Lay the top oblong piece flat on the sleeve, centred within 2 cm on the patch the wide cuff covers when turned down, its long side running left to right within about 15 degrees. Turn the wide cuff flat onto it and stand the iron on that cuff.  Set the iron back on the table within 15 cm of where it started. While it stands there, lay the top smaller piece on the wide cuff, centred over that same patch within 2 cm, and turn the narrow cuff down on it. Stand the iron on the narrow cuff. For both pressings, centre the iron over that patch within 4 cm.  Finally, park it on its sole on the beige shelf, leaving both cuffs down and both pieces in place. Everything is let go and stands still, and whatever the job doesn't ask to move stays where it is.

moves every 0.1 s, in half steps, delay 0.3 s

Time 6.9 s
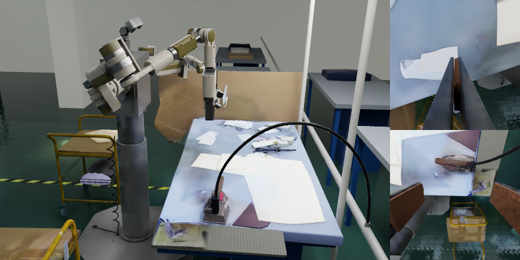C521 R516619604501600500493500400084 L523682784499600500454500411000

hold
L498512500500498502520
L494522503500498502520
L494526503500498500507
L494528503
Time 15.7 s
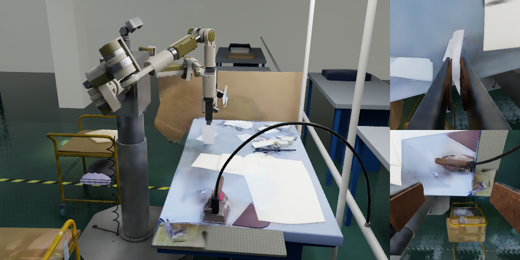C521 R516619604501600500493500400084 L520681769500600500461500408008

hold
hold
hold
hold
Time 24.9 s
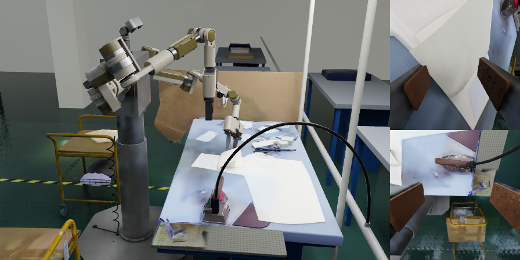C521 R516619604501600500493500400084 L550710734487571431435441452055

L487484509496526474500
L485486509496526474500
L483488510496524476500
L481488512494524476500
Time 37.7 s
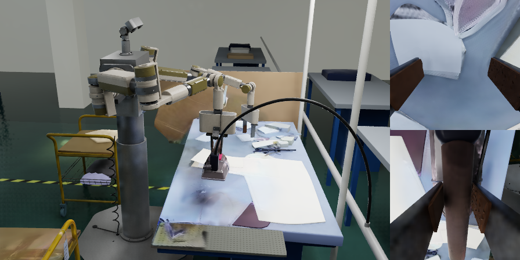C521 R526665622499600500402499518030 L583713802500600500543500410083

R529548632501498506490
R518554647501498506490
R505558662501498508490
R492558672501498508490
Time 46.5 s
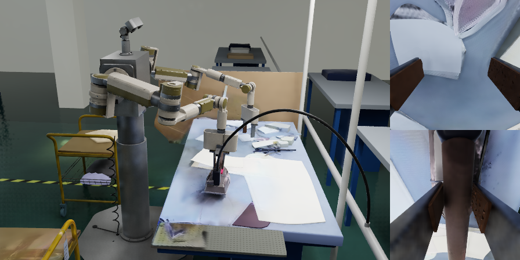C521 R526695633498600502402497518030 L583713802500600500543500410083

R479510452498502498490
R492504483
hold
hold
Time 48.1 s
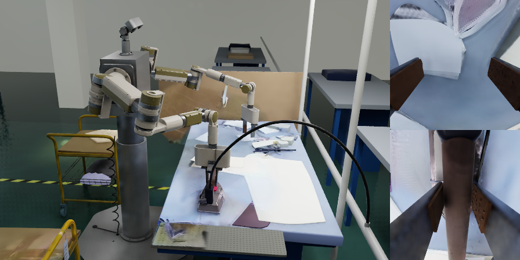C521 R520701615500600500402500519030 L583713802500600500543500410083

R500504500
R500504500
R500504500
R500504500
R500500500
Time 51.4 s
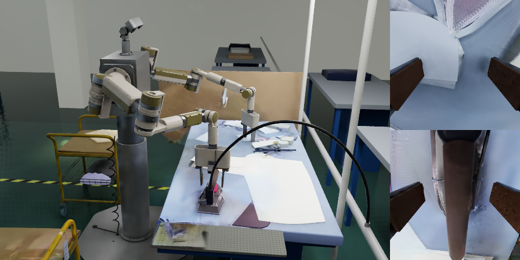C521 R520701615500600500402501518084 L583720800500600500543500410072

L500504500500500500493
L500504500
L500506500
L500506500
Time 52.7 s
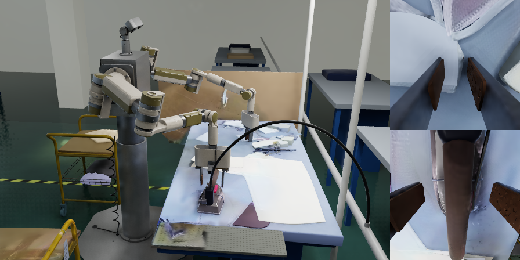C521 R520701615500600500402501518084 L584722800500600500543500410028

hold
L500502500500500500471
L500502500500500500471
L500500500500500500492
L500500500500500500492
L500500500500500500492
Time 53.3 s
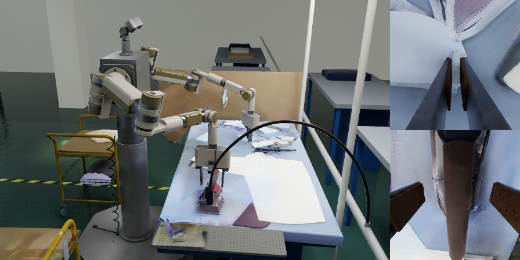C521 R520701615500600500402501518084 L584722800501600500543500410008

L498464500
L498428498
L493420489
L484422479
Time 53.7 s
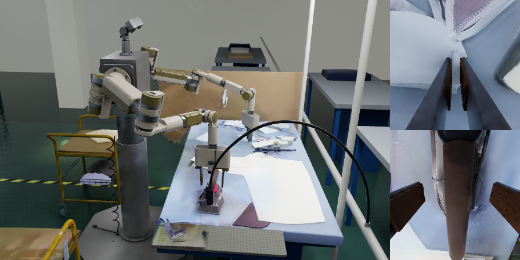C521 R520701615500600500402501518084 L583721799500600500542500409008

L480424476
L477426472
L475426470
L475424470
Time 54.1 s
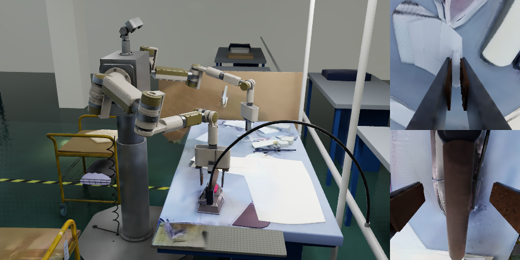C521 R520701615500600500402501518084 L580706796500600500542500409008

L489456485
L500490498
hold
hold
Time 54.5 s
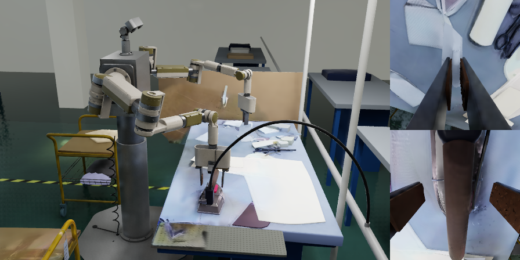C521 R520701615500600500402501518084 L575689789500600500542500409008

hold
L481500468500506502492
L427498386497526508492
L356494311493546515492
L297488288496560516492
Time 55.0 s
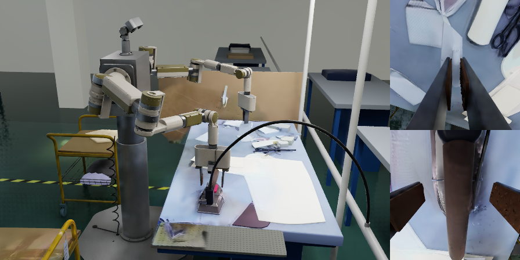C521 R520701615500600500402501518084 L575689789500600500542500409008

L272486319498564518492
L291486373500554516492
L363488435501534508492
L448496479500514502492
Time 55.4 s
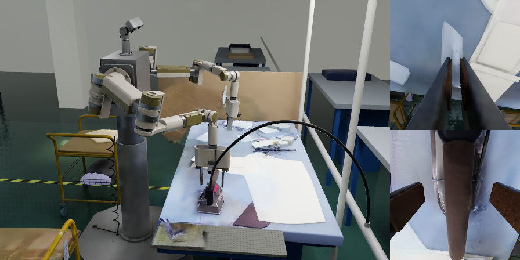C521 R520701615500600500402501518084 L535687747487599499502499400008

L491500495
hold
hold
hold
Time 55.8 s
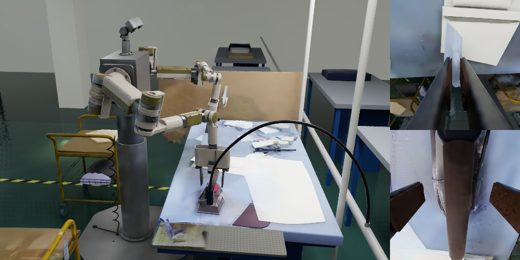C521 R520701615500600500402501518084 L517686738483599502487499401008

hold
hold
L503518486
L505564447
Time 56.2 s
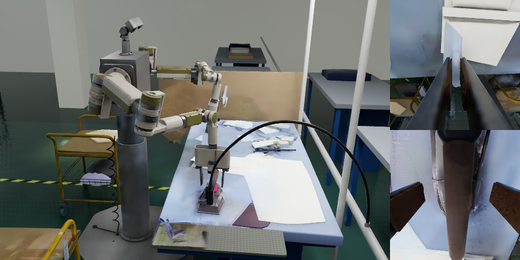C521 R520701615500600500402501518084 L517686738483599502487499401008

L495612406
L477634386500498502492
L461624389
L463584425
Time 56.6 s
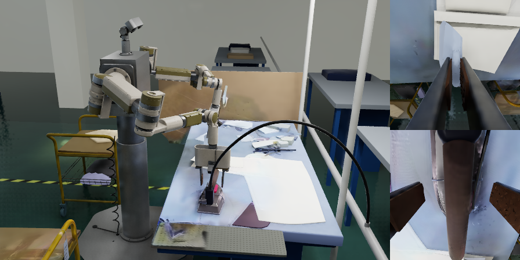C521 R520701615500600500402501518084 L519699728484599502487500401008

L481530470
L491504491
hold
hold
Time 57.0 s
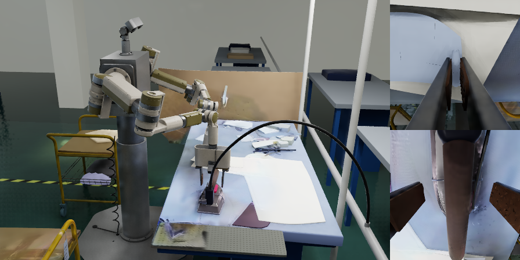C521 R520701615500600500402501518084 L512717712482598502487499401008

hold
L500500502500500500517
L500500500500500500517
L500500500500500500507
hold
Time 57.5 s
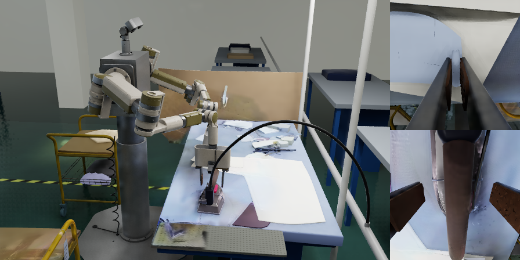C521 R520701615500600500402501518084 L512717712482598502487499401017

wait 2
L513478507486500497509
L528456515470500497509
L539452526466498497507
L549460534468496497505
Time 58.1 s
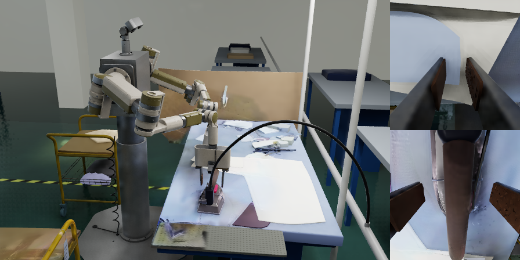C521 R520701615500600500402501518084 L512717712482598500487497401027

L550462536468498497506
L547460534468498499505
L547460534468496499506
L548460536468496499505
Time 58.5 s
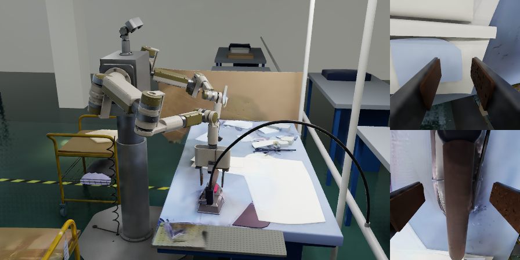C521 R520701615500600500402501518084 L522706717485595471487469406041

L547462534466498499506
L545462532466498499505
L547462534468496499506
L547460532468496499505
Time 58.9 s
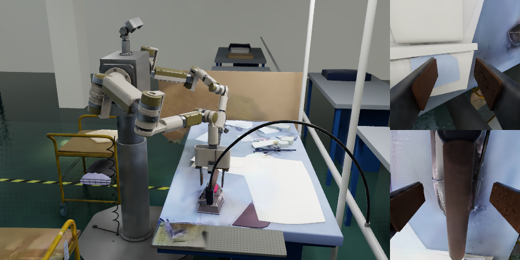C521 R520701615500600500402501518084 L530698722485586450487448415048

L526478518482498500500
L507496507
hold
hold
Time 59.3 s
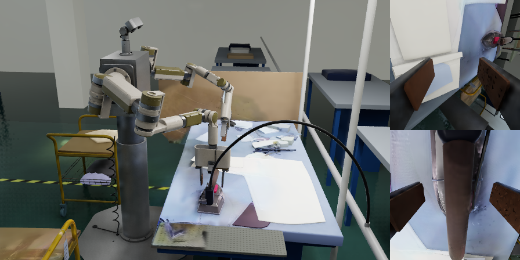C521 R520701615500600500402501518084 L539691728488572431488430429055

hold
L508512501
L526546504
L541584508
L543606510
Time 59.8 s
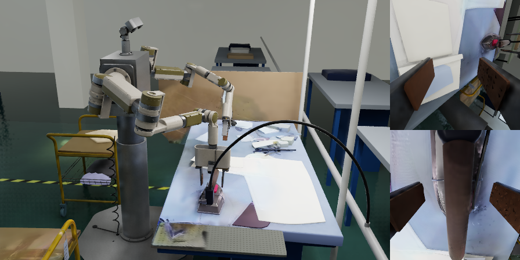C521 R520701615500600500402501518084 L541690729488571431488430430055

L533600511
L517568508
L504528502
L500506500
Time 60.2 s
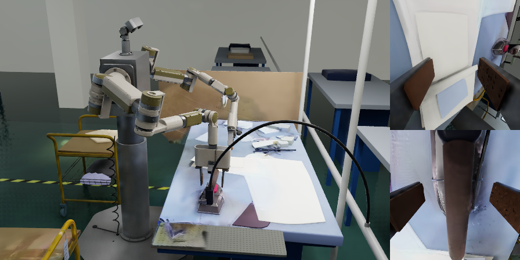C521 R520701615500600500402501518084 L549708731489571431487430430055

hold
hold
hold
L500500498
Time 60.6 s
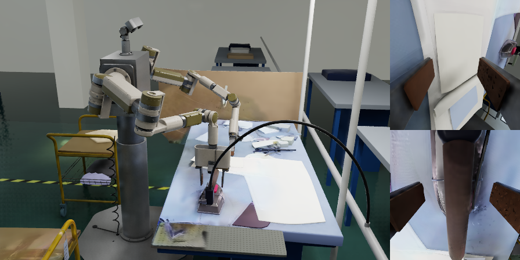C521 R520701615500600500402501518084 L551714732488571431488430430055

L500502496
L502504496
L500504496
L498502496498502500500
L500502496
L500504498
L500504498
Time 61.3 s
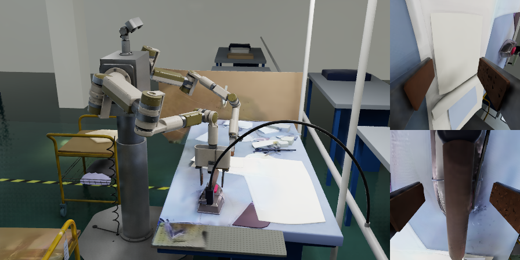C521 R520701615500600500402501518084 L551714731488571431487430430055

L500504498
L500504500
L500506500
L500504500
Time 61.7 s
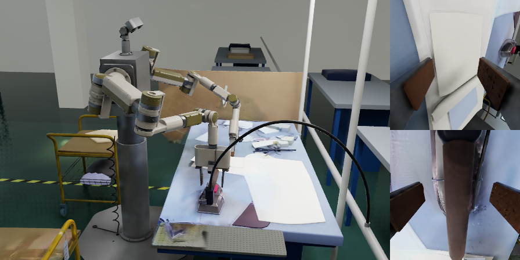C521 R520701615500600500402501518084 L551715730488571430487429431055

L500504500
L500506500
L500500500
L500500500
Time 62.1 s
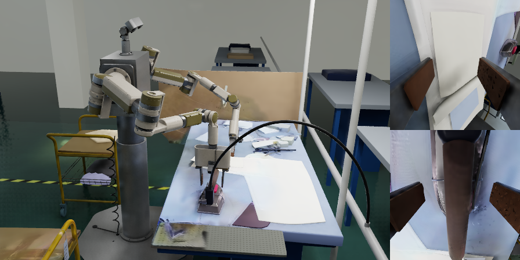C521 R520701615500600500402501518084 L551716730488571430487429431055

L500500500
L500498502
L500496502
hold
L500498500
L500496498
L497498490
L494500482
L494500482500504496500
L497498484499508492500
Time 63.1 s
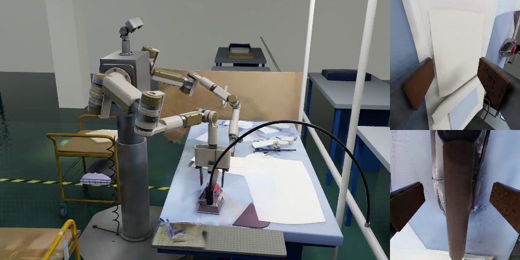C521 R520701615500600500402501518084 L550716730487570430487429431055

L501494494498516484500
L502492500496522478500
L502492502496524476500
L504492502496524476500
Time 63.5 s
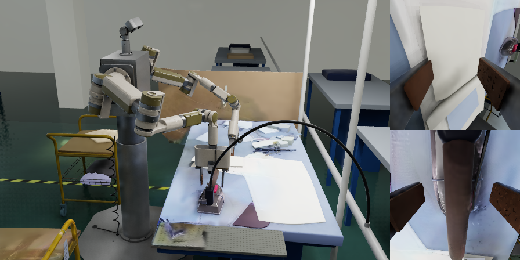C521 R520701615500600500402501518084 L550716727487571431478430432055

L500488502496524476500
L496486504496524476500
L494484505496524476500
L493482507496524476500
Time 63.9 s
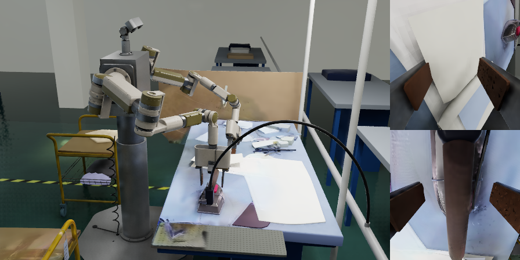C521 R520701615500600500402501518084 L550714727487571431455433440055

L489482507496524476500
L489484507496524476500
L489484509496524476500
L487484509496524476500
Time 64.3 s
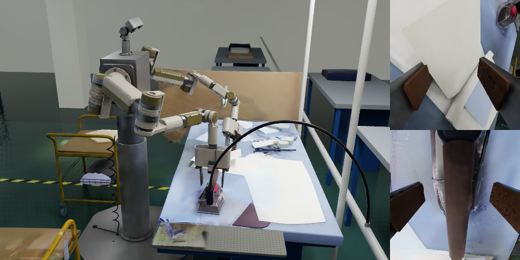C521 R520701615500600500402501518084 L548710728487571431431443455055

L485486509496524474500
L485488509496524474500
L483490510496524476500
L481490510496524476500
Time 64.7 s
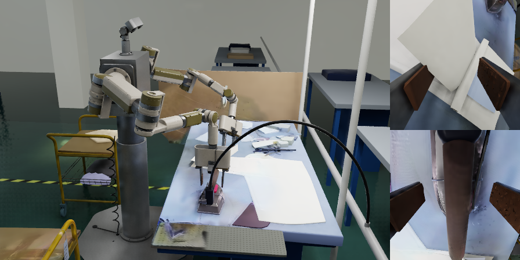C521 R520701615500600500402501518084 L545706730487571431414457472055

L479490510496524476500
L479492512496524476500
L479494512496524476500
L477496512496524478500
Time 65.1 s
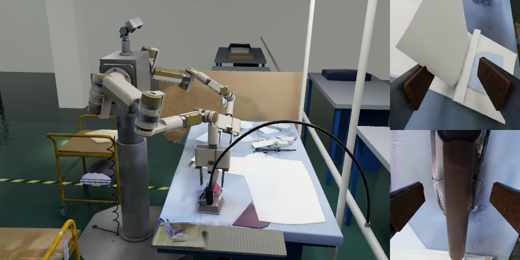C521 R520701615500600500402501518084 L541704731487571431405472489055

L485500507497514488500
L484502505497514488500
L476502506496520480500
L484502505499512486500
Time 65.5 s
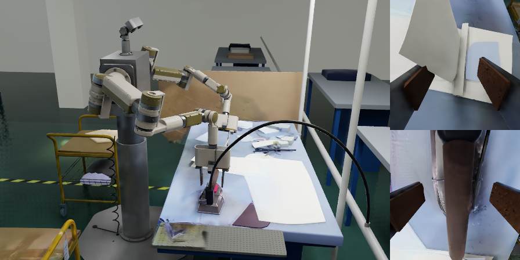C521 R520701615500600500402501518084 L537703734487571431401489507055

L482504504499512488500
L476506504496520482500
L480506504497516484500
L482510502497512486500
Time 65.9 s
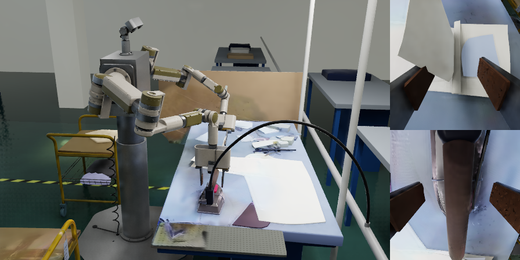C521 R520701615500600500402501518084 L533703735488571431402502520055

L476514500497514486500
L476514500499516486500
L478516502499514486500
L480518500497512488500
